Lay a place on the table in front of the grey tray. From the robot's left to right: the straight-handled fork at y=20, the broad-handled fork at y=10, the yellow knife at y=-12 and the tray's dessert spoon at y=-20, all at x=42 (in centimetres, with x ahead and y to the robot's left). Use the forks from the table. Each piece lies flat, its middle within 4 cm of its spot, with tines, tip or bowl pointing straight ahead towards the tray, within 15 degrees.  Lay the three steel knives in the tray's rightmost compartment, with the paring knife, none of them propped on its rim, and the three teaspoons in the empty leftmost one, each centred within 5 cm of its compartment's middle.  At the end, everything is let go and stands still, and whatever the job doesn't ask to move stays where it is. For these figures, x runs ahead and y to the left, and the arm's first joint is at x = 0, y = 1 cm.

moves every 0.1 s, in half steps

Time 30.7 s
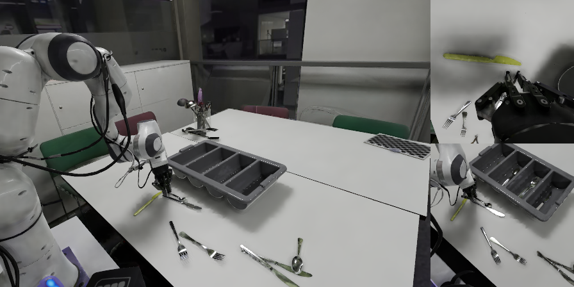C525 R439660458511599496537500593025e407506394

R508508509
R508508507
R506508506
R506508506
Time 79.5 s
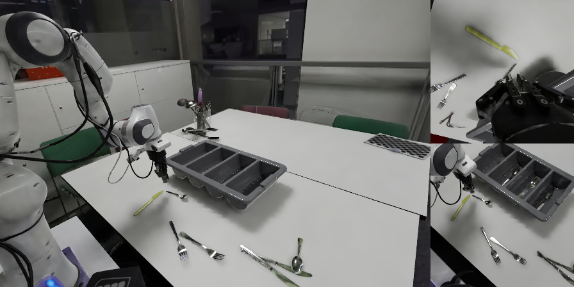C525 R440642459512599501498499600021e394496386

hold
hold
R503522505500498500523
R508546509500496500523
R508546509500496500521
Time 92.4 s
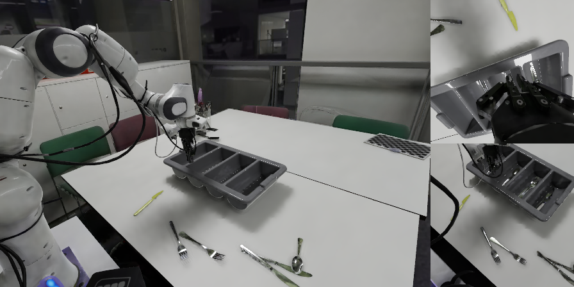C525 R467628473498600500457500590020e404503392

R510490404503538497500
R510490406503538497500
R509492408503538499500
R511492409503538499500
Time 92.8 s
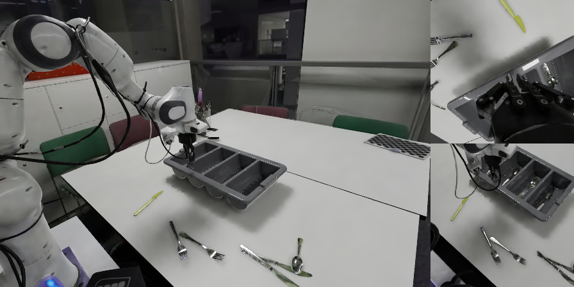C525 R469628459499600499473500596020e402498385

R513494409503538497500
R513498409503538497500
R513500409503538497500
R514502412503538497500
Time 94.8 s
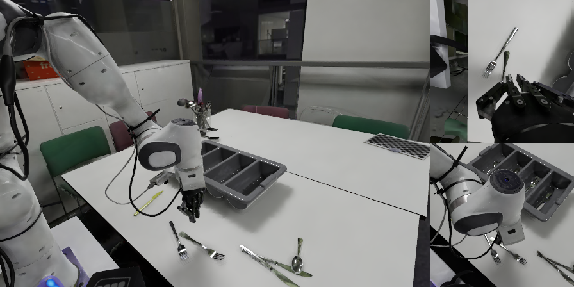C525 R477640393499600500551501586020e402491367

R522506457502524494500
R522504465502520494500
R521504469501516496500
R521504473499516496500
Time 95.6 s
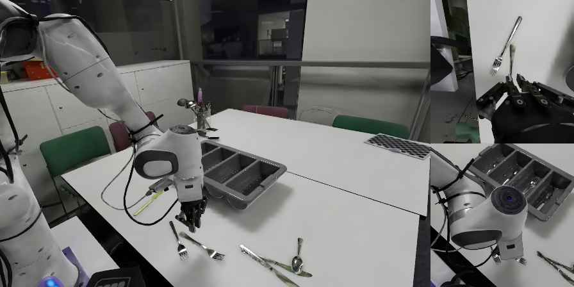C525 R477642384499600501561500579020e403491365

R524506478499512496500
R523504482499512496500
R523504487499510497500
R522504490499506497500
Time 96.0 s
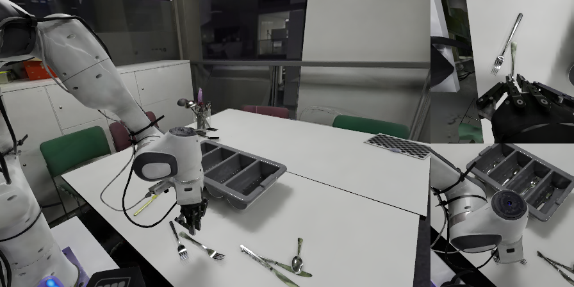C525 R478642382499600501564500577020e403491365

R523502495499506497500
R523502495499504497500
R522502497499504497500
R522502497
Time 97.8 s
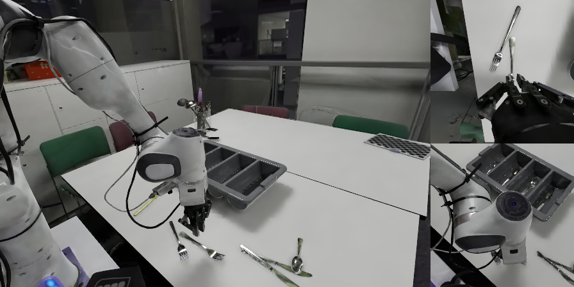C525 R481643382500600501565499576021e405492366

R493540516500496500515
R492558518500494500513
R493568515498492499500
R496566505498492499500
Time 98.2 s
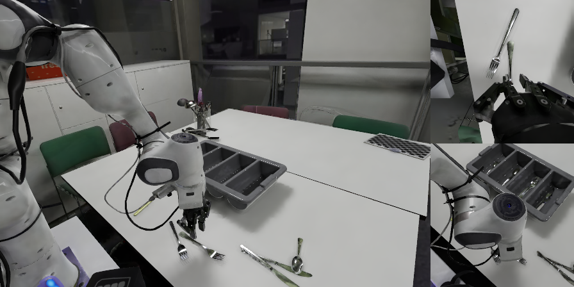C525 R479649385501600502565498576035e408495370

R502552501498494499500
R507540498498494499500
R509532497
R509528497
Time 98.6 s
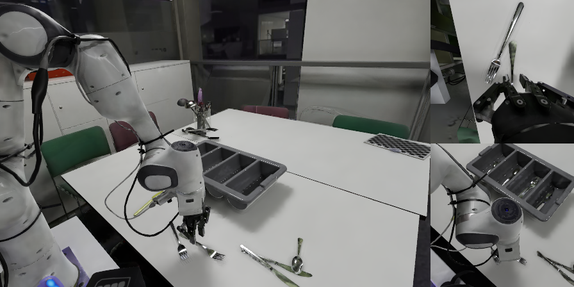C525 R478655385501600501565499576035e412498374

R509528499
R509524499
R509524499
R507526498
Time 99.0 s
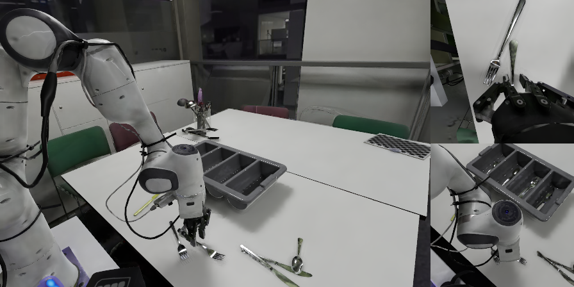C525 R478657385501600501565499576035e414499375

R507522498
R507518498
R507512498
R507508498
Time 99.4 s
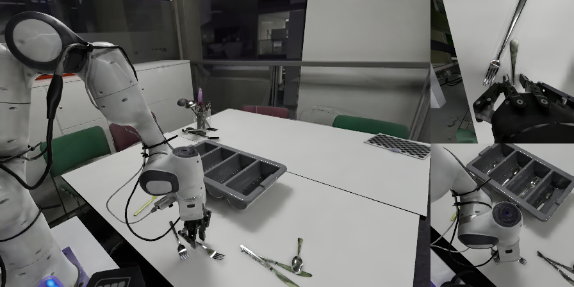C525 R478659385501600500565499576035e416500376

R506506500
R506506500
R504506499
R503506499
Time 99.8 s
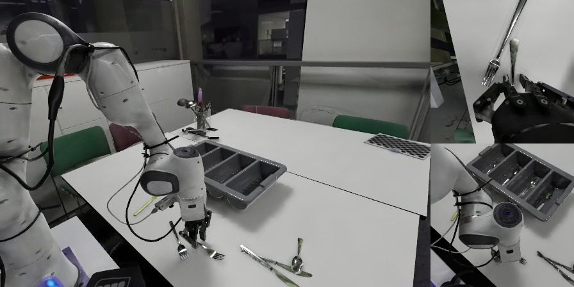C525 R479659385501600501564499577035e416501376

R503504499
hold
hold
hold
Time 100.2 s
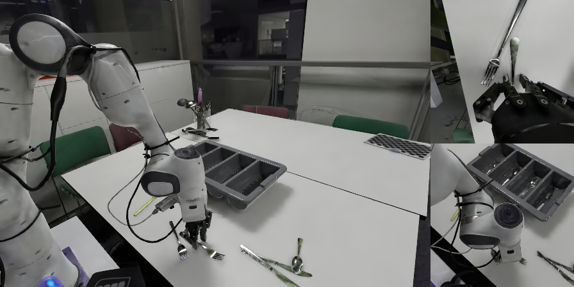C525 R479660385501600500563499578035e417501376

hold
hold
R498498499500500500466
R498498499500500500466
R498498499500500500468
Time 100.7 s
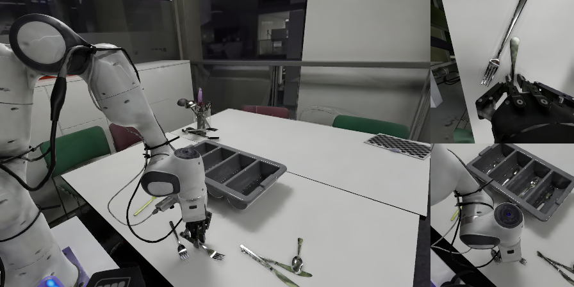C525 R479660385501600500563499578017e417501376

R498498499500500500479
R498498499500500500489
R498498499500500500495
R495466503500498500495
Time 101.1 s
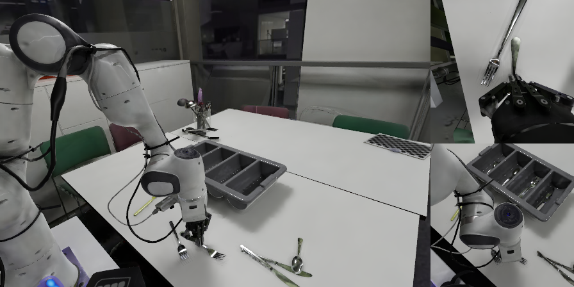C525 R479660385501600500563499578006e416501376

R492434506500494500495
R474420527499480502495
R448418548501468504495
R427434562501458504495
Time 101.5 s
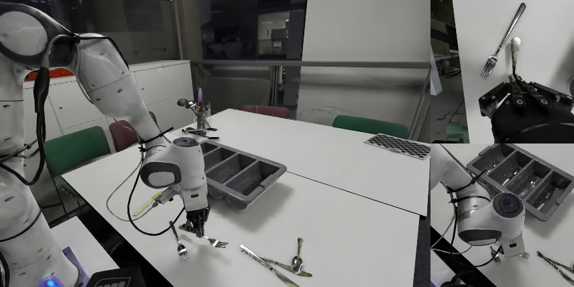C525 R480651389503600500553498585006e410497374

R416452565501454504495
R415466561501452504495
R418474557499450504495
R420476558499448504495
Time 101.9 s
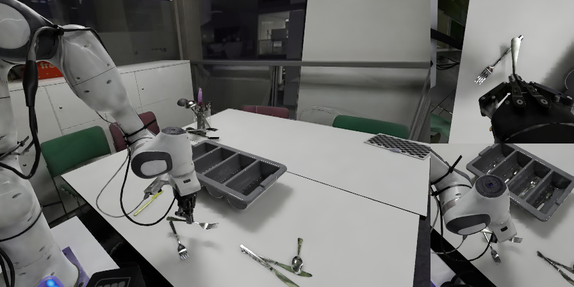C525 R470647400502600501531498595006e403493372

R422476559499446504495
R424478559499446504495
R424480557499446504495
R425484556499446504495
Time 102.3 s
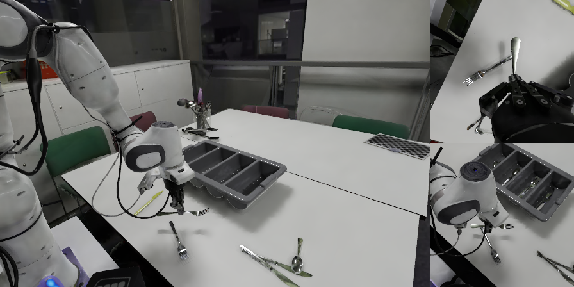C525 R461646411502600502504498600006e399492371

R428488554497446503495
R428492554497444503495
R428496554497444503495
R428500554497444503495
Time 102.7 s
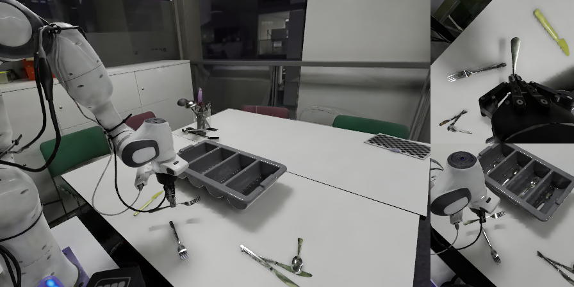C525 R452645421501600503477498597006e397491373

R430504553495446503495
R434508554495446503495
R436512555495446503495
R439516558496446501495
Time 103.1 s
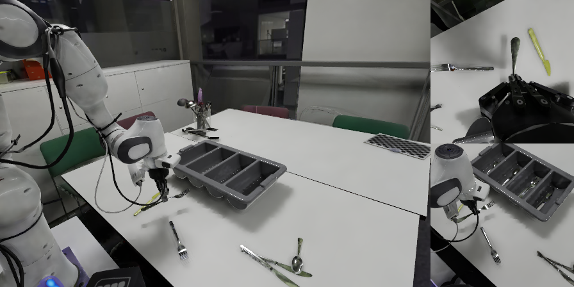C525 R442646430500600503452498588006e395492375

R444520562496444501495
R451528560496448501495
R460534552496456501495
R472534541496466499495
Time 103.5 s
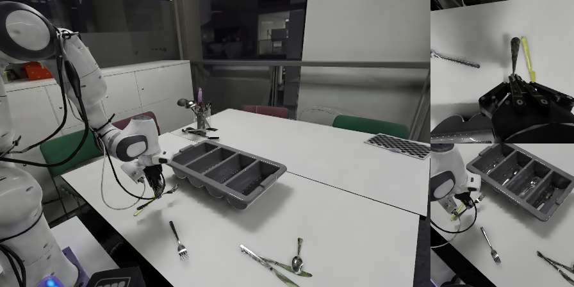C525 R434649438499600502432498573006e395493379

R485540527496476499495
R495542515498486499495
R501540509498492499495
R502536507
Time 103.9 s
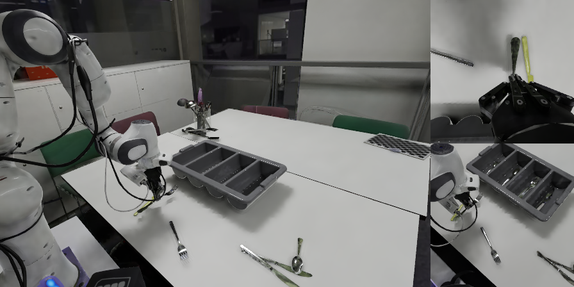C525 R432653440499600501427498568006e396496384

R502532507
R502526507
R502524507
R503524505
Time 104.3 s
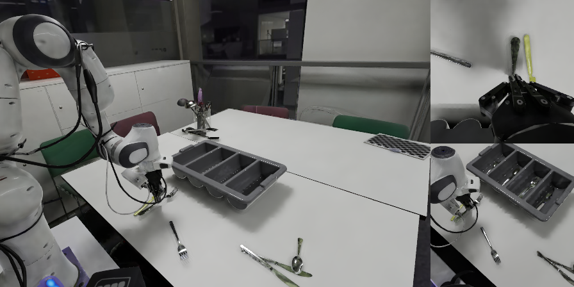C525 R432656440499600501427498568006e398498387

R503524505
R503520505
R503514505
R503510505
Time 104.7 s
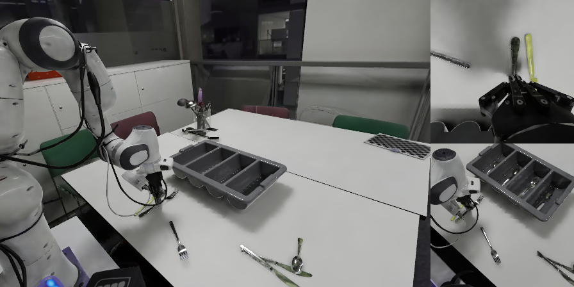C525 R433658440499600501427499568006e399499388

R503506505
R501506504
R501506504
R501506503
R501504503
hold
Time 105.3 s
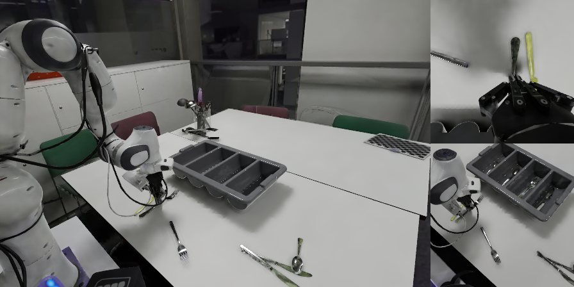C525 R433659441499600501426499568006e399499389

hold
hold
hold
hold
R501500498500498500529
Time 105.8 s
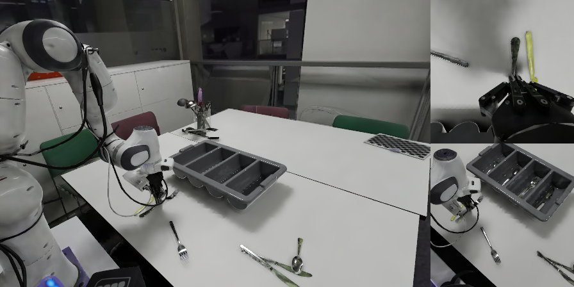C525 R433659441499600501426499568007e400500389

R501500498500498500529
R501500498500500500527
R499500497500500500518
R501466496500504500508
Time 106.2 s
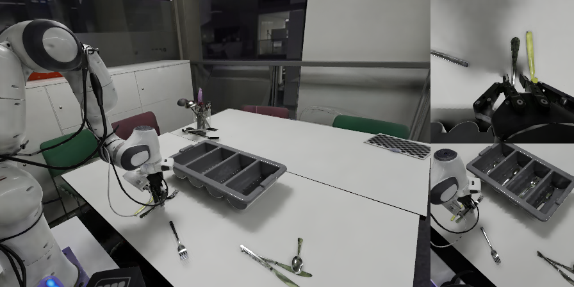C525 R433659441499600501426498567035e399499389

R502434492500508500500
R509424478500524500500
R512426458498540499500
R513442441497550501500
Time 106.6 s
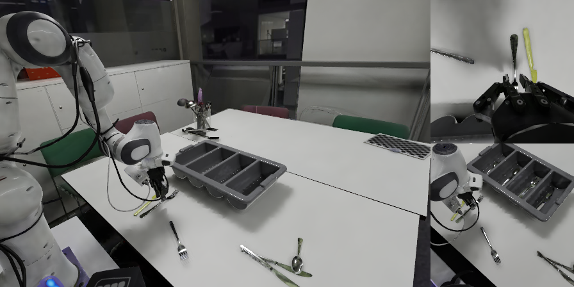C525 R437652440500600503434498575035e397496384

R508462431495556503500
R505474432497558503500
R503480434497558503500
R503482438497560503500
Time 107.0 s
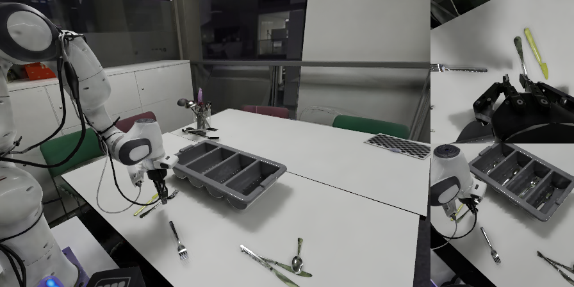C525 R441650432501600502456499590035e396494379

R505480441499560504500
R504480442499560504500
R503480444499560504500
R503480444499560502500
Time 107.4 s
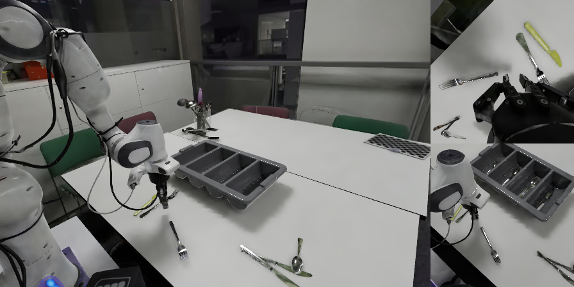C525 R445649424501600501482499598035e396492376

R503480444501560503500
R503480444501560503500
R505480445501560503500
R505480445501560503500
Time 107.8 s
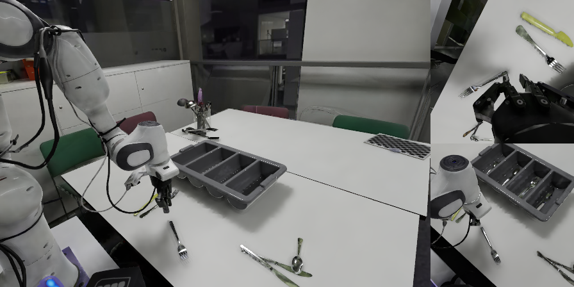C525 R449648417502600501510499599035e396491373

R507480447501560503500
R507482446501560503500
R507482446501560503500
R507482446501560503500
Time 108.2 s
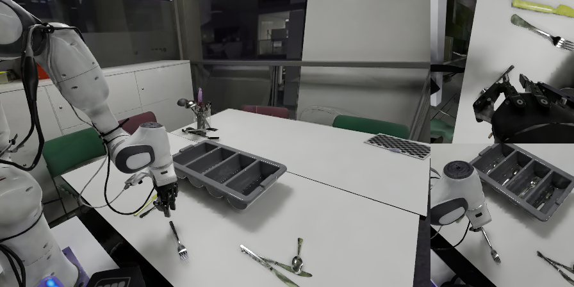C525 R453647410502600501538499592035e396490370

R507482446501560504500
R505482445501560504500
R505482445501560504500
R503482444501558504500
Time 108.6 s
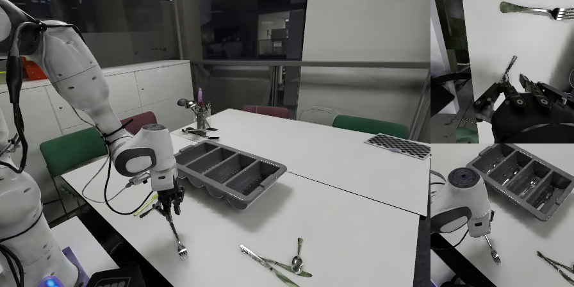C525 R457646403503600501563498578035e396490367

R502482448501556504500
R496484461501542504500
R492484466501538504500
R489486469500536506500
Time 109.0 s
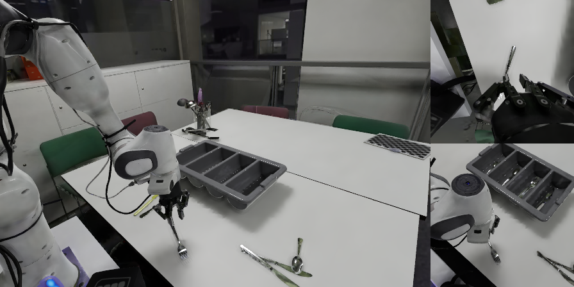C525 R460645397503600501578497563035e397489365

R489486469500534506500
R490486474500530506500
R489486475501526504500
R488488477501526504500
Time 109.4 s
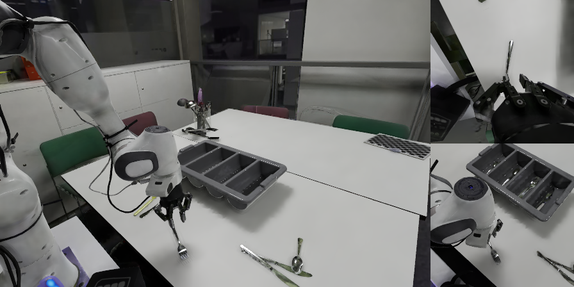C525 R461644394503600500585497552035e397489364

R487488477501526504500
R487488477500524506500
R485488482500518506500
R483488488500512506500
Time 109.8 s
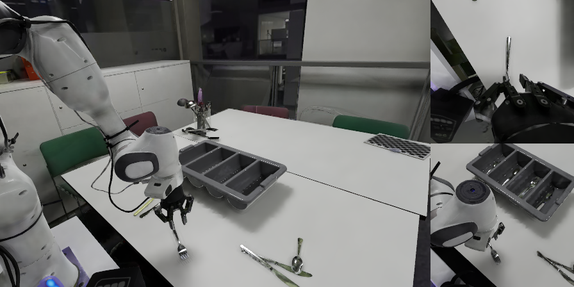C525 R462644391503600500589497545035e397489363

R482488492501508504500
R481488494501506504500
R480490496501506504500
R482490496501504504500
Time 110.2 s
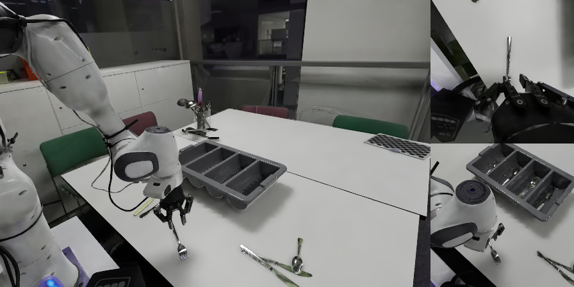C525 R461644391502600500590498543035e396489362

R486492498
R492496499
R496498501
hold
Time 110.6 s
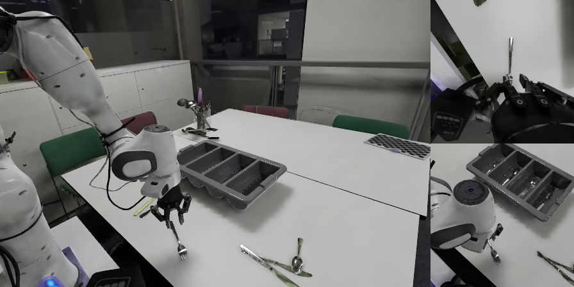C525 R460642390501600500591499542035e395488360

R499504502
R501504503
R501504503
R501504503
R502504501
R504504501
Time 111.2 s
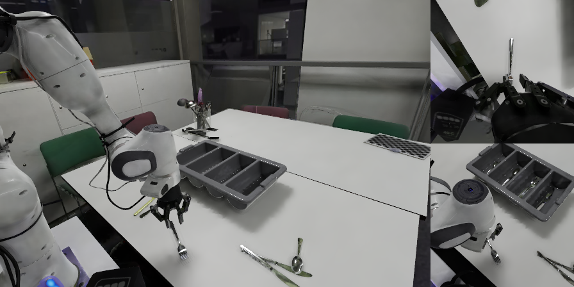C525 R460642391501600500591499542035e395488360

R504504499
R504504499
R503526503
R501548509500502500500
R503564511
R506570513499500497500
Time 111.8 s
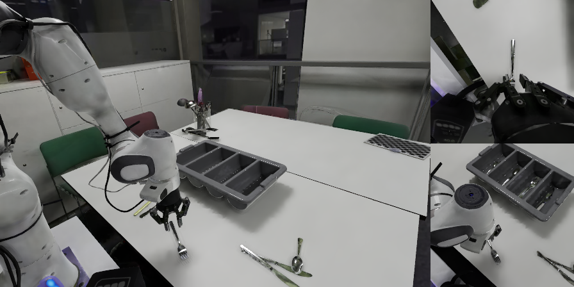C525 R458647392499600501592500539035e398490365

R511566510
R515550505
R519540500
R521532499
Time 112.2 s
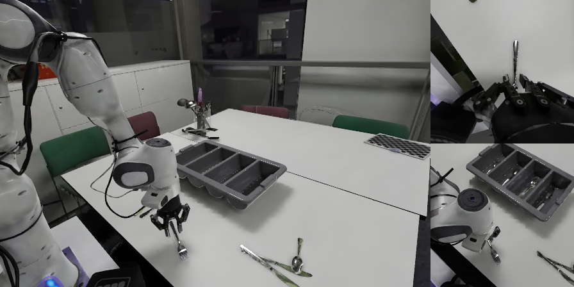C525 R457655393499600499592501539035e403494374

R520526498
R520524498
R517522499
R517522499
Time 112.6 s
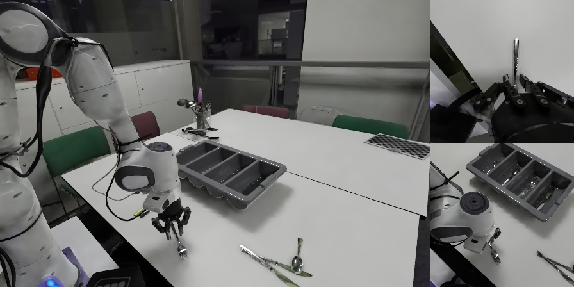C525 R457658393499600499592501539035e406496376

R515522499
R515518499
R515514499
R515508501
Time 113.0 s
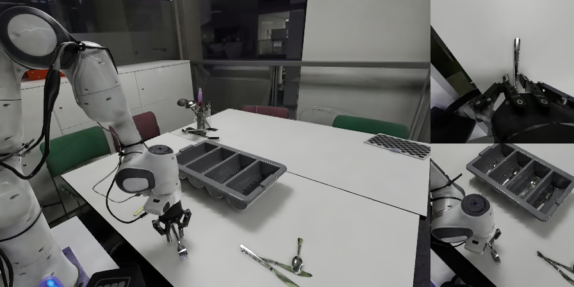C525 R457660392499600499592501539035e408497378

R515506501
R515504501
R515502501
R513502500
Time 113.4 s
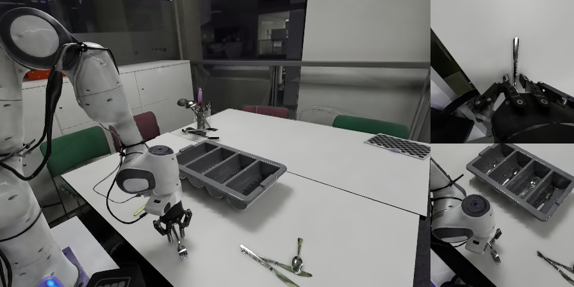C525 R458660393500600500592500540035e408497378

R509502499
R504502499
hold
hold
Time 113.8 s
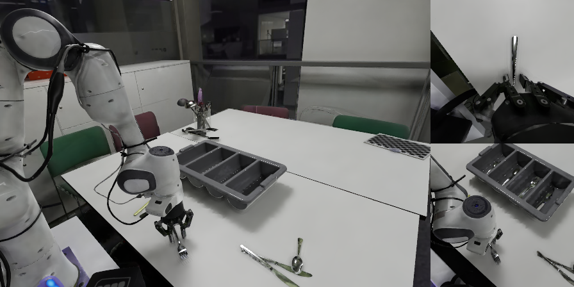C525 R459661392501600500591499540035e409498378

hold
hold
R500500500500500500466
R500500500500500500466
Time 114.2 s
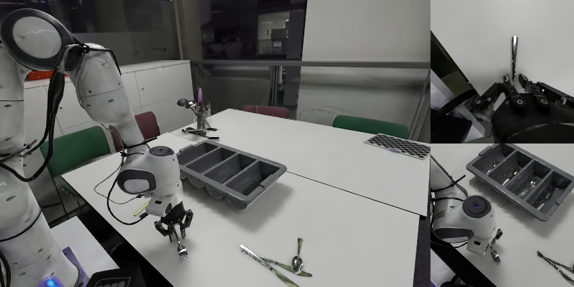C525 R459661393501600500591499540027e409498378

R500500500500500500468
R500500500500500500479
R500500500500500500489
R500498500500500500494
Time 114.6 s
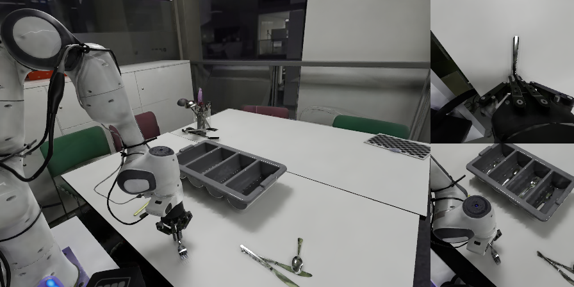C525 R459661393501600500591499540006e409498378

R497466503500498500495
R494432506500494500495
R479420527500480500495
R453418548501466503495
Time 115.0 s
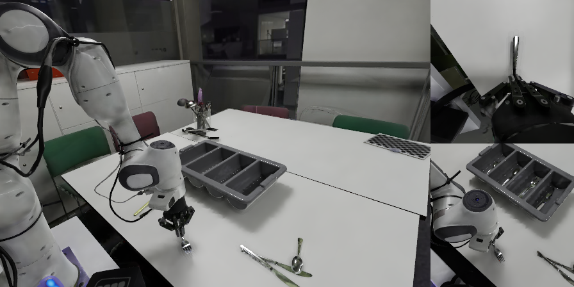C525 R462655394503600499588498547006e405495376

R430436559503458505495
R419454560503454505495
R421468554502452507495
R424474551500450506495
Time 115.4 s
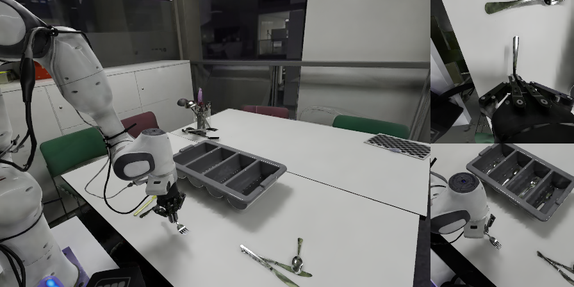C525 R455649404503600501574497567006e398491372

R429476550498446506495
R431476551499446504495
R433476552499444504495
R433476552499444504495
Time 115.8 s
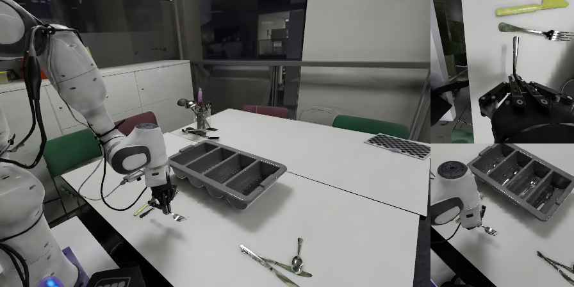C525 R448647414503600501554497584006e395491371

R433478550499444504495
R435478550499444504495
R438482549497444503495
R440484550497444503495
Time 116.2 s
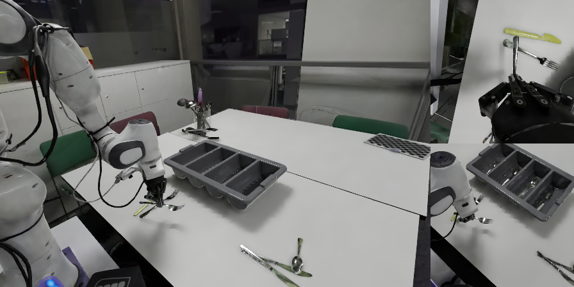C525 R440646423502600503528497596006e392490372

R443486553497444503495
R445490553495444503495
R447494554495444503495
R447500554495444503495
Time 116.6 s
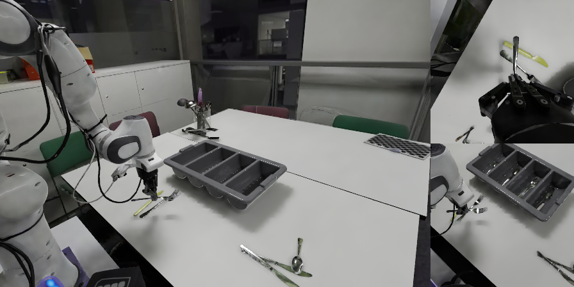C525 R432645432501600504500496600006e390490374

R449506553495444503495
R449512553493444502495
R451516553493444502495
R450516555493444502495
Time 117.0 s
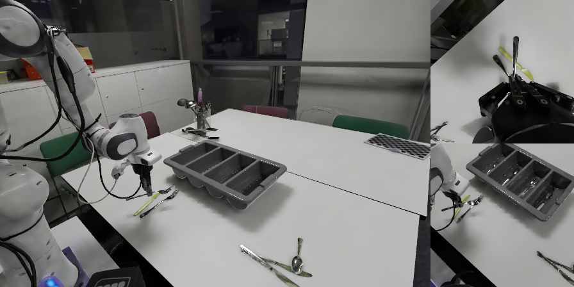C525 R425646441501600504472497596006e389491377

R452516556493444502495
R452516556493446502495
R452516556494446500495
R452516556494444500495
